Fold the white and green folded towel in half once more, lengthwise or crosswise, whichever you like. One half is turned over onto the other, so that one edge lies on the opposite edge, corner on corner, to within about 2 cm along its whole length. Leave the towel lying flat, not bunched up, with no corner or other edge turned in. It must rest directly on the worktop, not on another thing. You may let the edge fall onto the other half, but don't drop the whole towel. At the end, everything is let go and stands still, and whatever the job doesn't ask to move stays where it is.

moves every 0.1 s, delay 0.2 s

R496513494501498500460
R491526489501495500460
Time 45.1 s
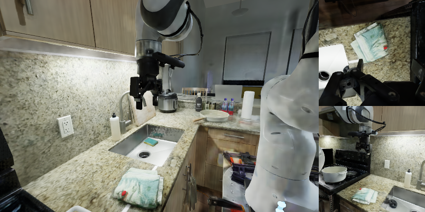C514 R489536366497600491446491416088e599440325

R489532486501494500460
R487540485502493500470
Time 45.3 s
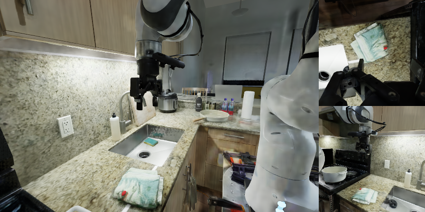C514 R489537365497600491446491416080e598440326

R485543485502492500480
R484545485502491500490
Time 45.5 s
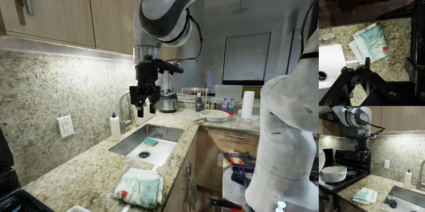C514 R488542363497600492448492415061e597439326

R488534489501493500500
R488534490501493500500
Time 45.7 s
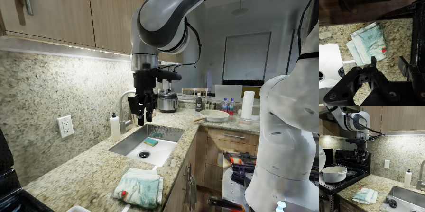C514 R486548360498600493451493413046e593439327

R488536490501492500500
R487542488502491500500
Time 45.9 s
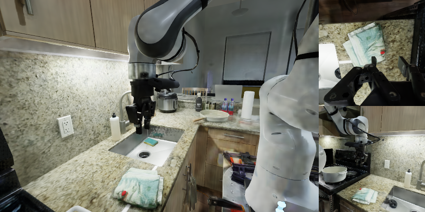C514 R484554358498600494454494411045e590438329

R489534491501493500500
R490537491501493500500
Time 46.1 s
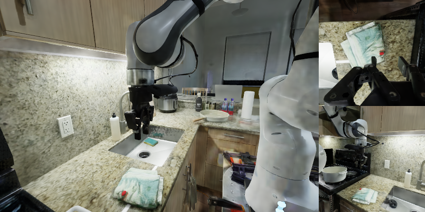C514 R483560356499600495458495410045e585438330

R489539493502492500500
R489544492502491500500
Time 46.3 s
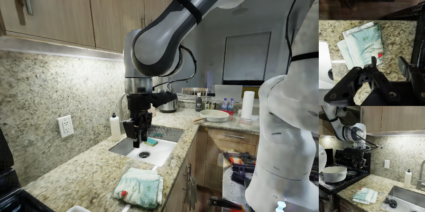C514 R482564355499600495459495409045e582438331

R491535494502492500500
R492537495502492500500
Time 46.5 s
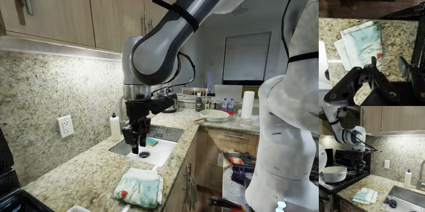C514 R481569354499600495462495408045e578438332

R492540496502492500500
R492543496503491500500
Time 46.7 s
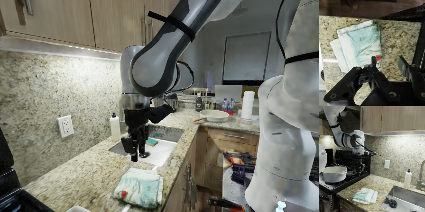C514 R480576352499600496466496406045e572439334

R493536496502492500500
R494534497502493500500
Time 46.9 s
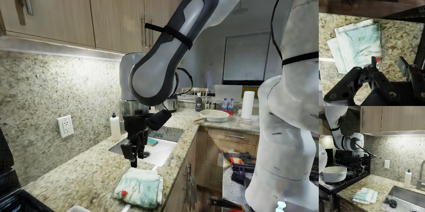C514 R479580352499600497468497405045e568439335

R494529498501494500500
R494525499502494500500
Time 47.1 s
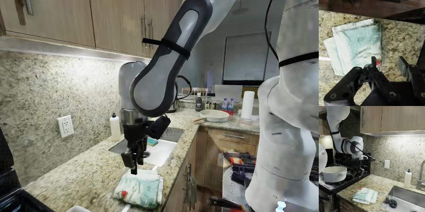C514 R479586351500600498471498404045e563440336

R494522500501495500500
R493519500501495500500
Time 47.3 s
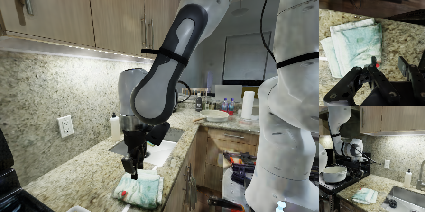C514 R479590351500600498473498404045e559442338

R493513500501497501500
R492511501501497501500
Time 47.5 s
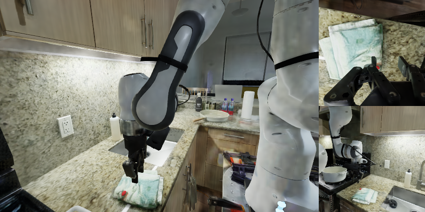C514 R479593350501600499475499403045e557443338

R492510501501497501500
R493510501501497501500
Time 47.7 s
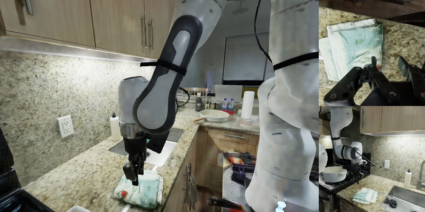C514 R479595350501600499476499403045e555443339

R493511501501497500500
R493511501501497500500
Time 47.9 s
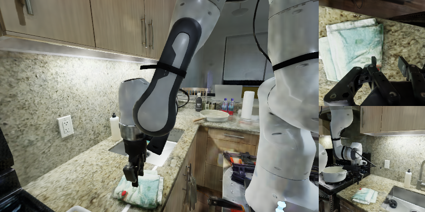C514 R479596350500600499477499403045e553444339

R493508501
R493506502
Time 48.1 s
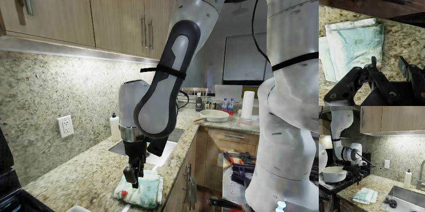C514 R479598350501600499478499402045e552444340

R493503502
R494502503
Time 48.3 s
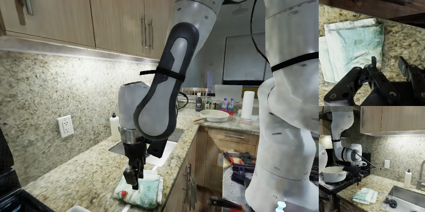C514 R479599350501600499479499402045e551445340

R494501503
R494501503
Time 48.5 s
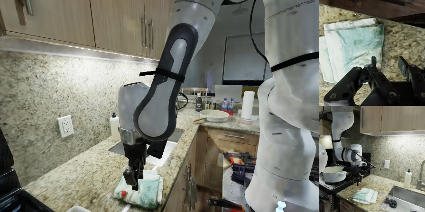C514 R479599350501600499479499402045e551445340

R495502502
R496502501
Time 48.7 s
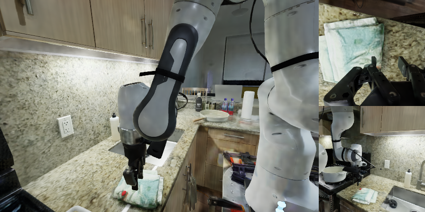C514 R478599350501600499480499402045e551445340

R498501500
hold
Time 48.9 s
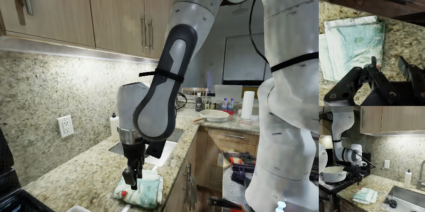C514 R478599350500600500480500402045e550445341

hold
hold
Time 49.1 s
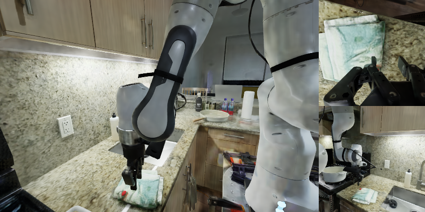C514 R477600350500600500480500402045e550445341

hold
hold
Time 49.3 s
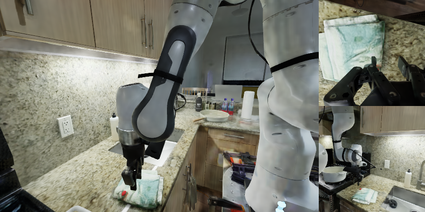C514 R477600350500600500480500402045e549445341

R501514499
R500527499
R501537498
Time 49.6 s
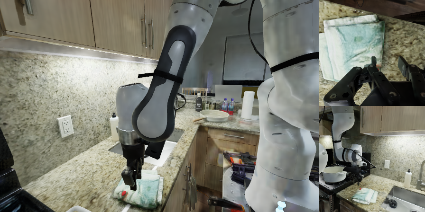C514 R477600350500600500480500402045e549446341

R501537497
R499533498
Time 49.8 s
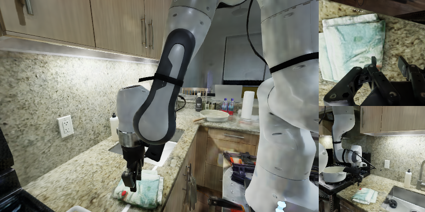C514 R477602350500600500480500402045e547447341

R497527499
R497522500
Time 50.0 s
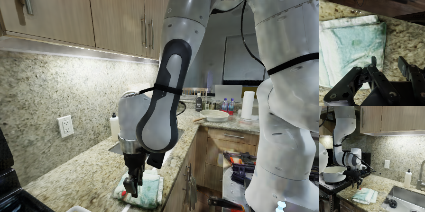C514 R478608350500600500480500402045e542449342

R497518500
R498515500500501500500
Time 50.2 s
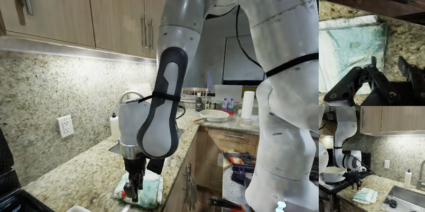C514 R478612349500600500480500402045e539452343

R498512500
R498511500
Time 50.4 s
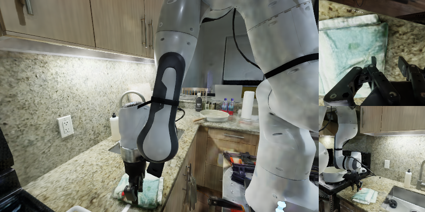C514 R478614349500600500480500402045e536453344

R498510500
R498510500
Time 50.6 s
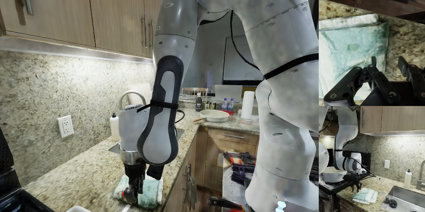C514 R478616349501600500479500402045e535455344

R498508500
R499506500
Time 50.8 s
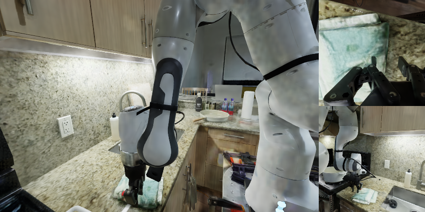C514 R478617349501600500479500402045e534455344

R499503500
R499502501
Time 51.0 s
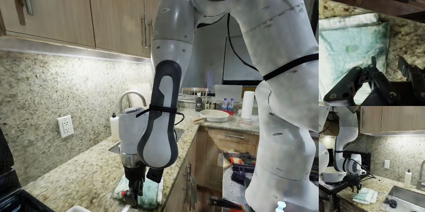C514 R477619349501600500479500402045e533456344

hold
hold
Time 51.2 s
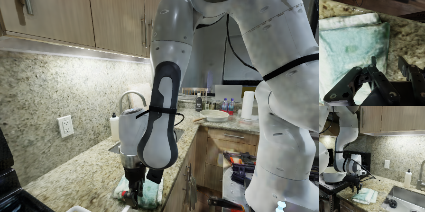C514 R477619349501600500479500402045e532457344

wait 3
R500500500500500500460
R500500500500500500460
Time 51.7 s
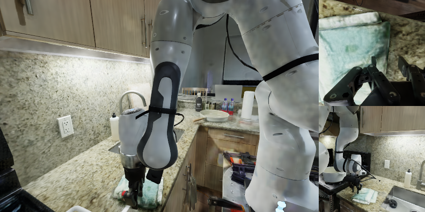C514 R477619350500600500479500402045e532457344

R500500500500500500460
R500500500500500500468
